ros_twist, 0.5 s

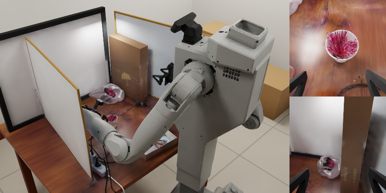R 440 -245 316, 100 1 5, 1 -100 2, 89. L 599 143 123, -7 -74 -67, -99 11 -2, 89. Camera -518 1233 1337, 48 -67 -56, -81 -58 0

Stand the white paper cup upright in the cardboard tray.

right_twist: {linear: {x: 0.000, y: 0.000, z: 0.000}, angular: {x: 0.00, y: 0.00, z: 0.00}}
right_gripper: {position: 0.089}
left_twist: {linear: {x: -0.004, y: -0.018, z: -0.008}, angular: {x: 0.00, y: 0.01, z: 0.00}}
left_gripper: {position: 0.090}
